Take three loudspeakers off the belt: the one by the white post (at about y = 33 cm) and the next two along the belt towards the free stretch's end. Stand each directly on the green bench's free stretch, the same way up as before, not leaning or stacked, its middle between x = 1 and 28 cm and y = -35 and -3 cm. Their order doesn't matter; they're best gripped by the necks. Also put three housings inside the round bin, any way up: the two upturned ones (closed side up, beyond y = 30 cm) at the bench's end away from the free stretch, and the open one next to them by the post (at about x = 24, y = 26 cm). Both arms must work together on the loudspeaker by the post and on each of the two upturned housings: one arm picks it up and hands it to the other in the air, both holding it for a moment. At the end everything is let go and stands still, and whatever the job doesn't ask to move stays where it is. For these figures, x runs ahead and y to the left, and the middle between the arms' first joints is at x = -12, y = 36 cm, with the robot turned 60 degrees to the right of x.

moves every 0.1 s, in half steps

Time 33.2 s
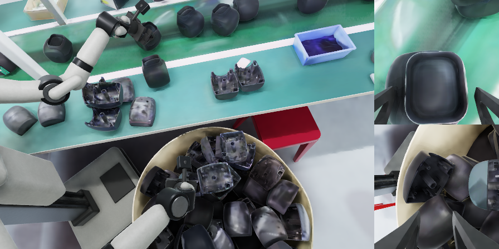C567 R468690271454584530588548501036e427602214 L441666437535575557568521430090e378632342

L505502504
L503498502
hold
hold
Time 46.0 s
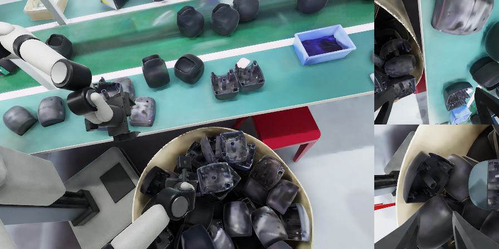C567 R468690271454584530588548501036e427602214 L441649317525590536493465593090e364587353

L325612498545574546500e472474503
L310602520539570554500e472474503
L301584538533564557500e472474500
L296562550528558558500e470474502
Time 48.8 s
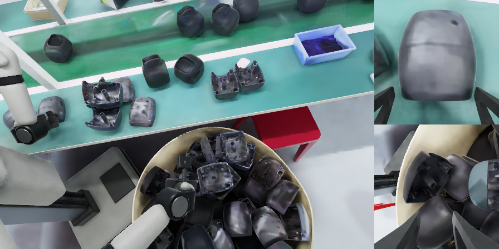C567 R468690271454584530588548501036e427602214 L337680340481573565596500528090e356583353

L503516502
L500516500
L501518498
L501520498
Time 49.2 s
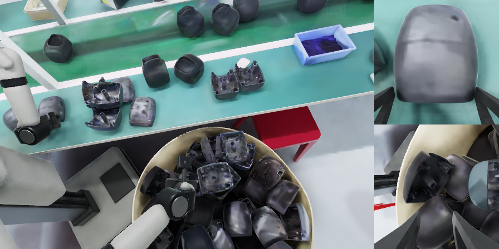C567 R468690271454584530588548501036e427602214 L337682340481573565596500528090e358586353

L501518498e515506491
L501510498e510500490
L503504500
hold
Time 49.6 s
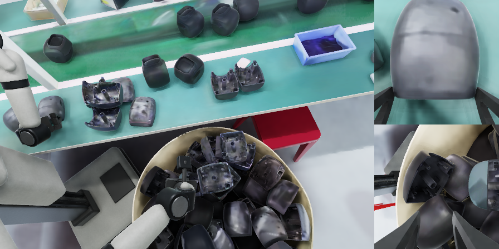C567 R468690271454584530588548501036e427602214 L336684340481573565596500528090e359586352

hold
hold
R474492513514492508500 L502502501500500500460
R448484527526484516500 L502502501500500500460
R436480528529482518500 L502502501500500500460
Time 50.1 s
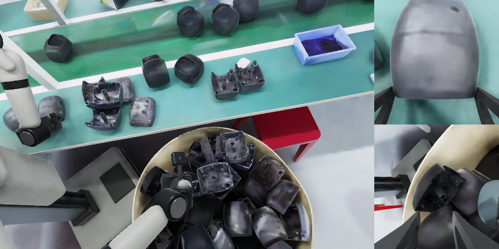C567 R462686277447577536585551515036e427601213 L337684340481574565596500528090e359586352

R437486521526484518500 L502502501500500500460
R437484521528484517500 L502472501500500500460
R436484523528484517500 L502442501
R438484523525484517500 L510428487498492496490e456426491
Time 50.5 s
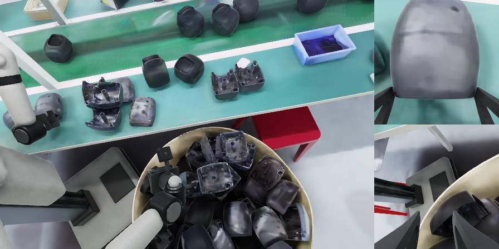C567 R450682283435562543576554536036e425601211 L338678340482574565596499528090e356580351

R441484522525486517500 L517434475496480492490e452428490
R459492513517492511500 L518456481496486492490
R459492513515492510500 L519470477495480491490
R448484523522488510500 L526472462492470488490
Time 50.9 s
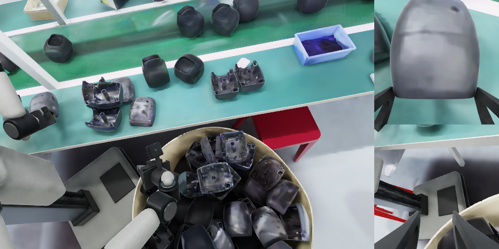C567 R441678289427551546568553551036e425603210 L343669335478577560591494541090e349571350

R438478533527488514500 L543474455491466480490
R439480531526490513500 L540478460492466481490
R442478531524490512500 L544480458489468481490
R444474535527490511500 L548480456487468482490
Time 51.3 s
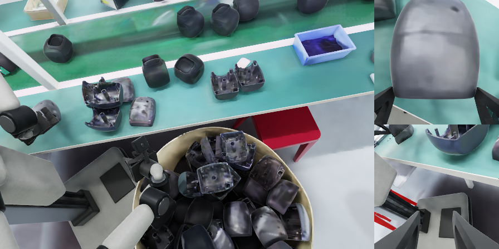C567 R430673296420536547560546566036e425605210 L352665326477584549578486561090e345565349

R444474538527488511500e502532497 L549480457484470482490
R440474537527486514500e504538501 L551478459482472481490e475480496
R441472535528486517500 L551480459481476479490e475486503
R443472533526486516500 L557480464481480479490
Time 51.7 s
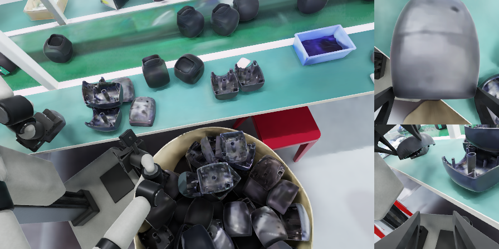C567 R419667303413520545550536579036e426611211 L363661318481592534563485576090e340563349

R440468537529484515500 L559480465476482478490
R442466538529482515500 L557480464473484479490
R444466538529482515500 L554474471472484480490
R444464538530482517500 L550468473472482480490
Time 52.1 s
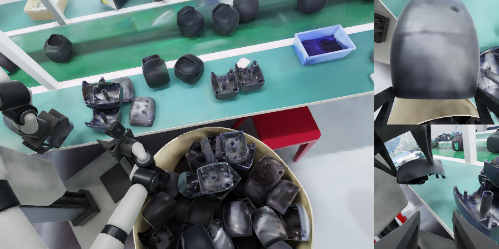C567 R408660311407504536536523590036e428619215 L375657311493599515551491585090e336566355

R444464538530482517500 L546462481472480480490
R448464536529482515500 L538460482474480482490
R468478521518490509500 L520474491484486488490
R488492508507498503500 L516472492486488489490
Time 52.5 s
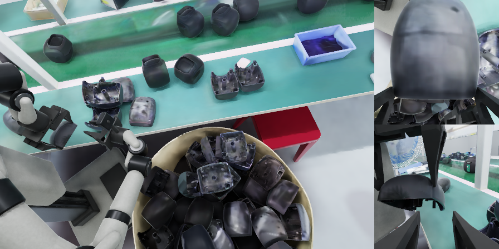C567 R399655317404491526525511596036e428628220 L382650309504600500540498592090e329567359

L519466489483488489490
L523466493483486489490
L509482495489492494490
L506484492491492495490
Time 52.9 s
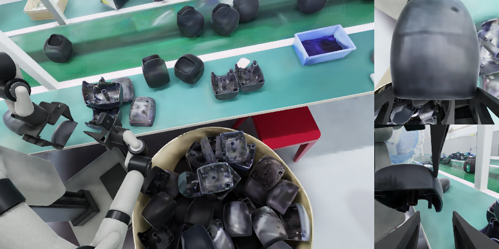C567 R399655317404491526525511596036e428628220 L387645309510599493532504595090e324568360

L505480491491492495490
L508478493489492494490
L503482493491494495490
L503486493493496497490e486490492
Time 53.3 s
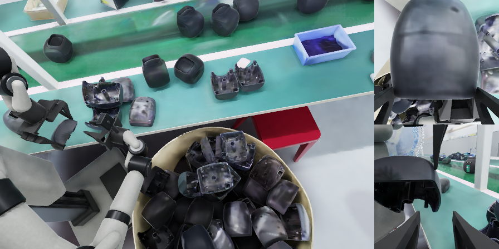C567 R399655317404491526525510596036e428628220 L388642308514598488528508596090e321567360

L502486491494496498490e487488490
L504486498497496498490
L507488501495494496490
L506488499495494496490
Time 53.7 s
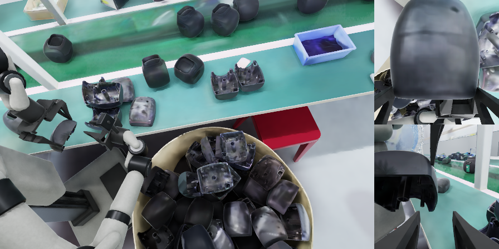C567 R399655317404491526525511596036e428628220 L389641308516598486526510596090e320566359

L502490497
L499494494
L499494494
L498494493
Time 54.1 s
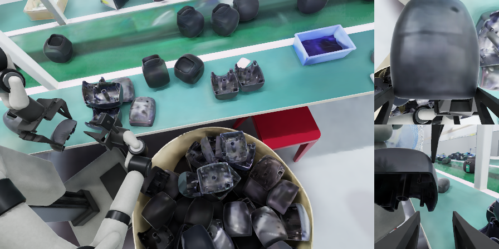C567 R399655317404491526525511596036e428628220 L389640308517597485524510596090e319566359

L500496497
hold
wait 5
R478498508502496504500
R459496513502494504500
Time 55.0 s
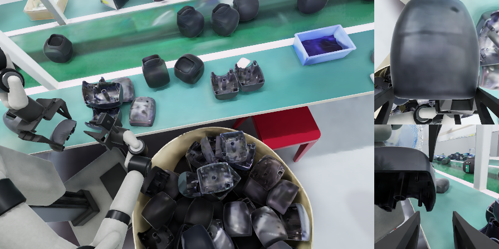C567 R398655317404490527526510596036e428629220 L389640307517597485524511596090e319566359

R455494515503492505500
R457496509502494504500
R465498508
R468498505
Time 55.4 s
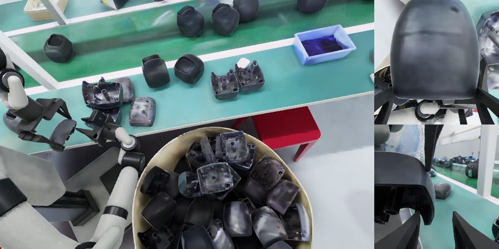C567 R391654320404488525524509597036e428631222 L389640307517597485524511596090e319566359

R475498506
R479498504
R480500502
R480500502
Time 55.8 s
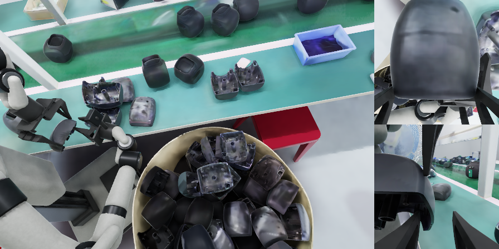C567 R389653320404488525524509597036e428631222 L389640307517597485524511596090e319566359

R480498502
R480498502
R480498502
R486500502
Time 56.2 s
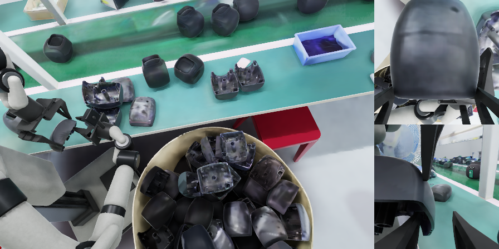C567 R387653321404488525524509597036e428631222 L389640307517597485524511596090e319566359

R489500501
R492500501
R492500501
R493500499
R493500499
R494500501
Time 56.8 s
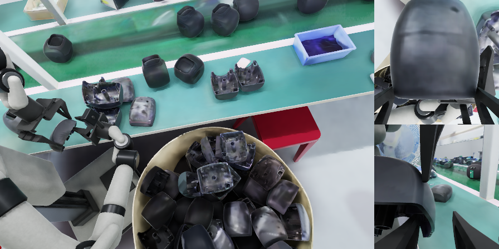C567 R386653321404488524523510597036e428632222 L389640307517597485524511596090e319566359

R497500500
hold
R498500499500498500464
R498500499500498500464
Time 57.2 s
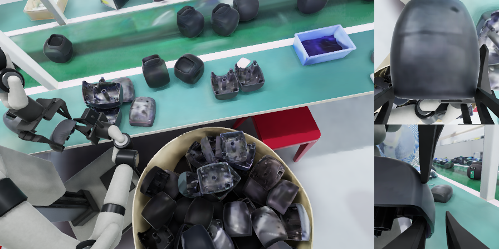C567 R385653321404488523522510597014e428632222 L390640308517597485524510596090e319566359

R500500500500498500480
R500502503500500500494
R502500501500500500495
R502500501500500500495 L498500496
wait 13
L500500497499502502514
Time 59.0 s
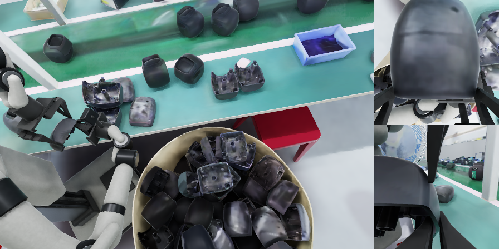C567 R385653321403487523522509597007e428632223 L390640308518597485524510597090e318566359

hold
hold
hold
hold
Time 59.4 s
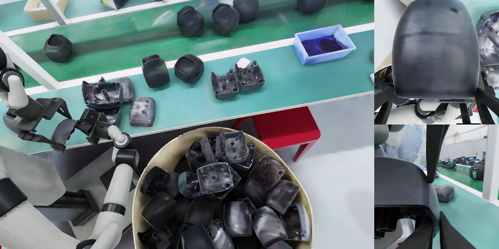C567 R385653320403487522521509597007e428632223 L389640308517597485524511596091e318566359

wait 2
L481484508
L463466514
L446466516496494502500
R498500496 L451478530493486502500
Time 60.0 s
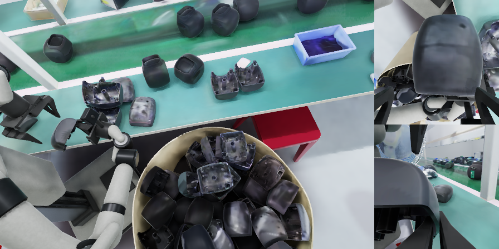C567 R385653321404488524522510597007e428631222 L382634307516597480524516596091e310565357

R513510480498500486495 L458498528485478506500
R530518465497502472495 L463516521480472509500e437508486
R543526452496502463495 L465530515476470511500e446512488
R547524453497502459495 L472528516478470508500
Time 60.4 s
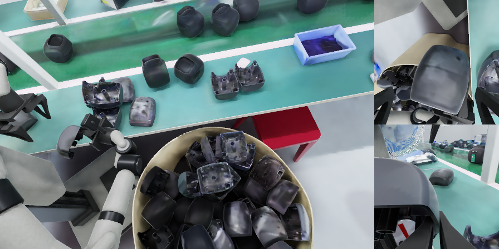C567 R391658315403506524525508596007e428624218 L374636308513593466507534594091e298566355

R546524455497502459495 L476530517478470508500
R546524455497504459495 L472538516477470513500
R551524459497504459495 L473536514478472511500
R552524460497500459495 L473536512477472510500
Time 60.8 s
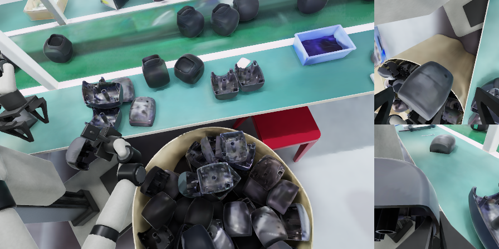C567 R400664306409533525528503596007e427613212 L368641308514586451487551585091e291570355

R556524465498498460495 L470536512477472513500e467508481
R555522470498498460495 L469538513478472515500e471506479
R558524475498496460495 L474534520482472513500
R562522477501494460495 L472532519480470512500
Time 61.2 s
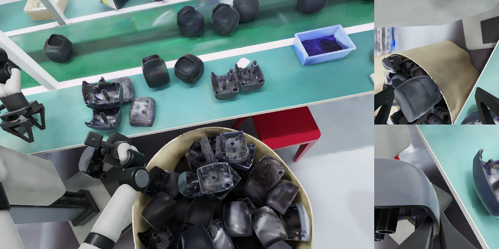C567 R411669301421557522525497597007e426606210 L362646307516576437468565569091e285573352

R562522483501494460495 L462536516479472517500
R566526481498494460495 L462536516479472517500
R567524487500492462495 L459534513478474518500
R567522490503490461495 L454534512478474521500
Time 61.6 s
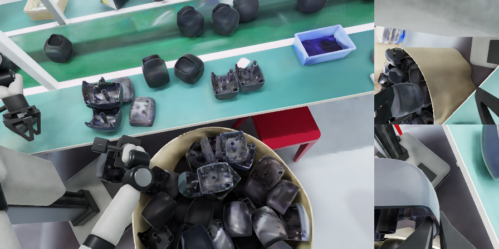C567 R424675298439577519518491598007e426605210 L356651308520565427450571549091e280576350

R566522491503490461495 L453532514478474521500
R565522493502490463495e501510496 L451530510475474521500
R564520490502492463495e501510493 L451530507475476521500
R555526482500492464495 L449530506475476521500
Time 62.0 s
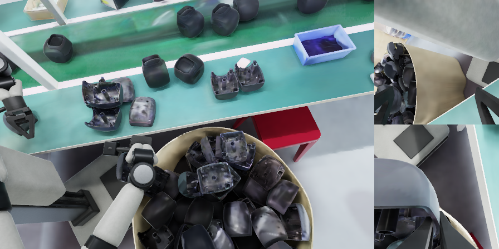C567 R439679297463591518508484598007e426605209 L348656309526554420434571526091e277578348

R550534473497492465495 L449528506477476523500
R557528474499494463495 L447528506477476523500
R560520476499494463495 L445526505477478523500
R561522475497494462495 L442528502476478524500
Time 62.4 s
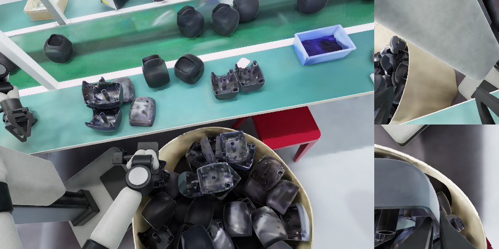C567 R451685293487598516499484599007e425604208 L339659310532543416423564503091e275579346

R560524473497494462495 L442524502474476523500
R557522471499496463495 L439524503476478524500
R559522468500496462495 L438524507477478525500
R559522465500496462495 L437522508477476525500
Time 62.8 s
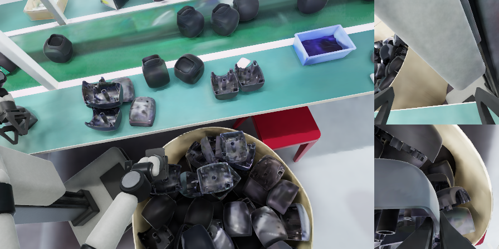C567 R463689288515597516491485598007e424602206 L330663311541532415416550479091e275580347

R556524465499496463495 L433522513480474528500
R554524464497496465495 L433522516483474528500
R529516477498498480495 L428522522488476528500e500494500
R503508487 L426520525488476528500e502492501
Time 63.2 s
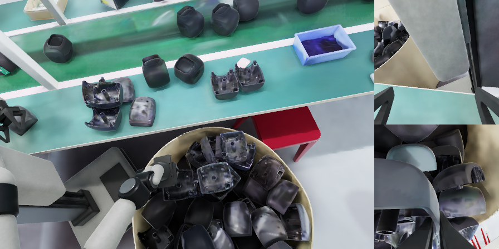C567 R473692284534593517487487598007e423602205 L320666317552531420416534458091e275580347

R497500495 L424518528491474531500
R499500494 L422516530494474533500
R499500494 L432512538499480530500
R498500496 L434510542503482528500
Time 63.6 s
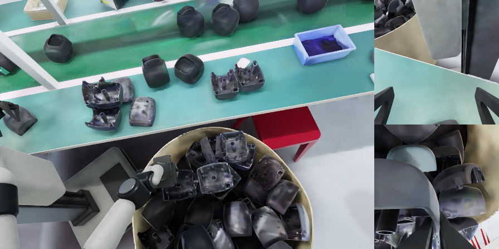C567 R472692283534593517487487598007e422602205 L309669326560539430421517442091e275578346

L434508542503482528500
L435506543505482529500
L438506545508484529500
L438504545508484529500
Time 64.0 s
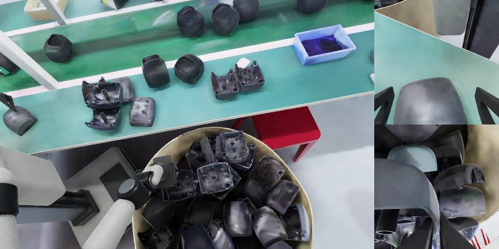C567 R472692283534593516487487598007e422601204 L300670338562552441428509432091e276574345

L441504542509486527500
L448504533506488525500
L456502523504492521500
L466502511503498515500
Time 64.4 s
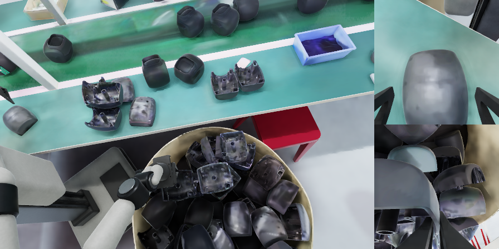C567 R472692283534593516487487598007e422601204 L294670346560562449433504426091e278572345

L467500507502498514500
L468500511502496514500
L470500512503496515500
L471500505502498514500
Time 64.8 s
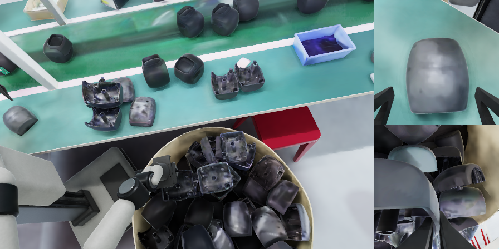C567 R472692283534593516487487598007e422601204 L292670350558566453436503423091e279570345

L475500503501500511500
L479500501500500510500
L479500501500500510500
L477500500500500510500
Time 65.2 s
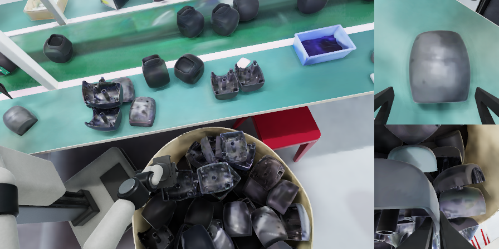C567 R472692283534593516487487598007e422601204 L290671352557569456437502422091e279570345

L477500500501500508500
L481498498499500507500
L482498493498500506500
L483500492498502506500
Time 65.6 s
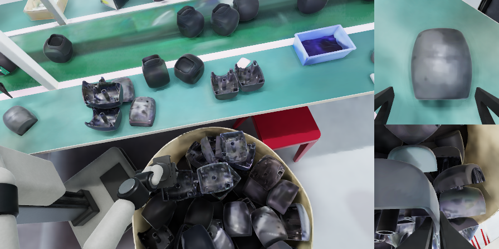C567 R472692283534593516487487598007e422601204 L290670353557570457438502422091e279569345

L483500489498502506500
L483500489498502506500
L482500491498502506500
L488500493
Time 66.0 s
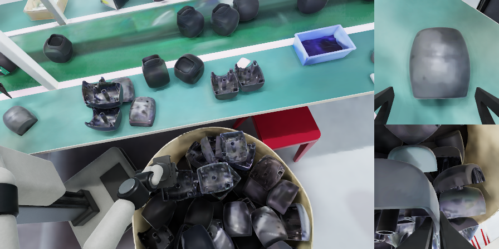C567 R472692283534593516487487598007e422601204 L289670353556570456438501422091e279569344

L489500494
L491500495
L495500496
hold
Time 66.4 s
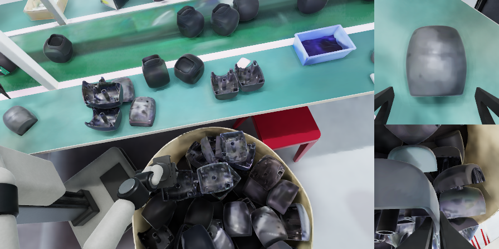C567 R472692283534593516487487598007e422602204 L288670352555571456437500422091e279569344

hold
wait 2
R500524500 L502522497
R500542500500496500495 L502538494500496500500
R496548502 L508538496
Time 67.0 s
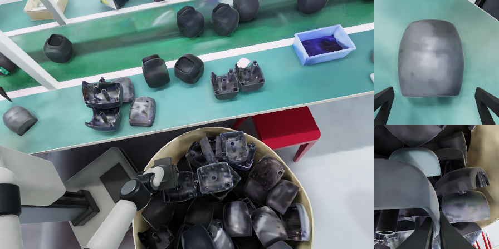C567 R472697282534593516486488598007e423604205 L287675350555571456438499421091e279571345

R496538505 L510532503
R498528506503498502495 L507528503
R499524504 L506524502501498498500
R501520506 L505518504
